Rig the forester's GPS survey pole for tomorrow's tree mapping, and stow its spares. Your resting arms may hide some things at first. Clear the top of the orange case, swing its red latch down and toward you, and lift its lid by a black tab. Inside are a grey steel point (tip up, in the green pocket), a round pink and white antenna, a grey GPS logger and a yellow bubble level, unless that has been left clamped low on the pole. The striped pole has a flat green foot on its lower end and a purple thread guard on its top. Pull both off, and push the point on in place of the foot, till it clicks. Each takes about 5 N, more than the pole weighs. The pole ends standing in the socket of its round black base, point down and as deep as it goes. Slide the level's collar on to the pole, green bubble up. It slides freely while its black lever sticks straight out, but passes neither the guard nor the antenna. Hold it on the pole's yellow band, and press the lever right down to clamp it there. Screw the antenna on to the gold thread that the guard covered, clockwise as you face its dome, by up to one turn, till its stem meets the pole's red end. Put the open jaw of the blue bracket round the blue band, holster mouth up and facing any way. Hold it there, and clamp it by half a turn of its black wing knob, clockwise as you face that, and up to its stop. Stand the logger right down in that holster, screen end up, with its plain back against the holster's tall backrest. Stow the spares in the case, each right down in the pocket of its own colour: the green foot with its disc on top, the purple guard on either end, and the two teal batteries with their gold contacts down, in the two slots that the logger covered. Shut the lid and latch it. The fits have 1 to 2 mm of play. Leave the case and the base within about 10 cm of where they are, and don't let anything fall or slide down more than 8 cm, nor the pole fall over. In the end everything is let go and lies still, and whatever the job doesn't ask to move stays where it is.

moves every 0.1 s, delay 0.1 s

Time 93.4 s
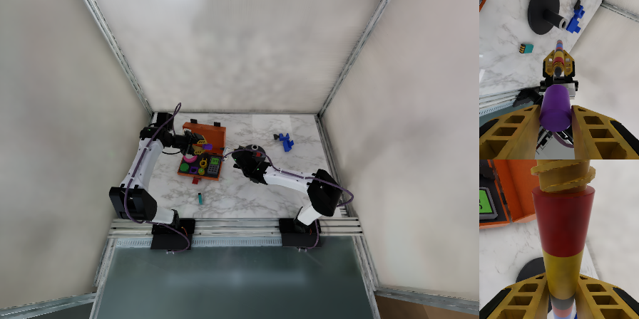C560 R505700378475550583536425556022 L470675366583553519536424554027

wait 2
L488519501495495511490
L476537502490490522490
L464557505486487533490
L456569507483485540490
L451575507483485544490
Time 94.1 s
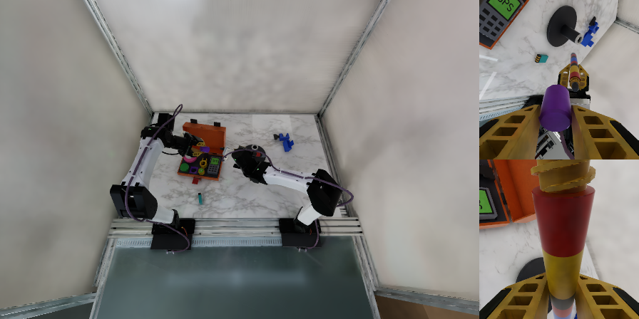C560 R505700378476551583536425556022 L465683367572567520544435562027

L449577506484485546490
L452576502485487545490
L456577499485488544490
L462569498488490540490
L467560500492491535490
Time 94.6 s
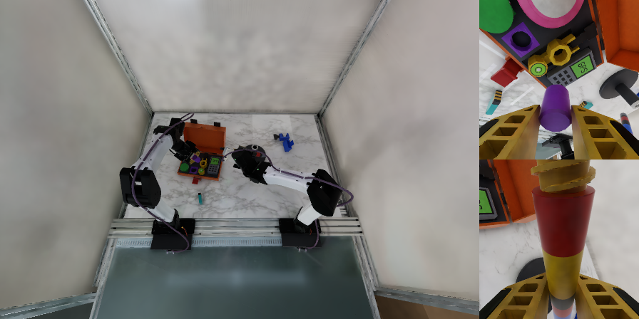C560 R505700378475550583536425556022 L451710368531595507557475578027

L474546502496493528490
L479538503499494522490
L484531501500495516490
L486528497499496512490
L489520498500497510490
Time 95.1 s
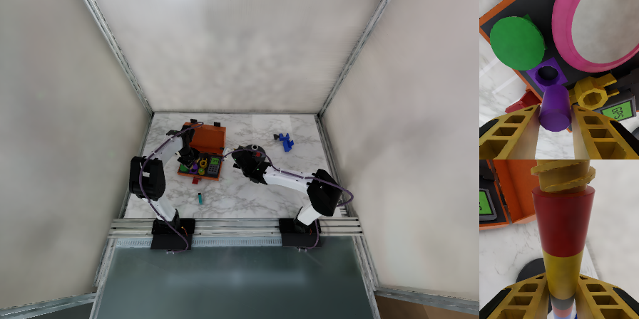C560 R505700379475550583536425556022 L446725368509600501558494582027

L490514499500497508490
L491509499501497508490
L492508498501498508490
L492508497500498508490
L492508497500498507490
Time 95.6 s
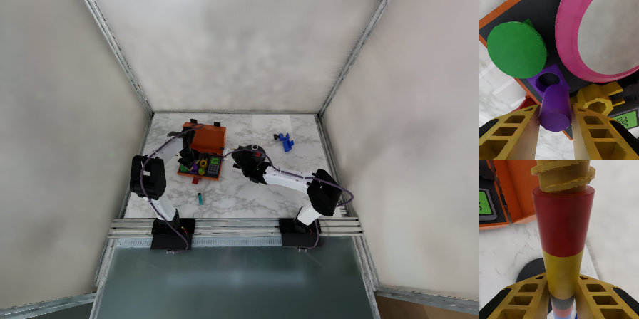C560 R505700379475550583536426556022 L446727368507600501557495582027

L493507498500498506490
L494504499500498505490
L496502500500499503490
L498501500
hold
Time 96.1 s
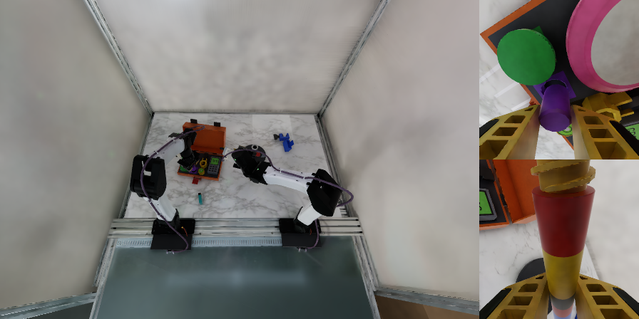C560 R505700379475550583536426556022 L444729367501600501555498583027

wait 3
L501502498
L501505498498501500490
L501507498
L501508499497501500490
L501507500497501500490
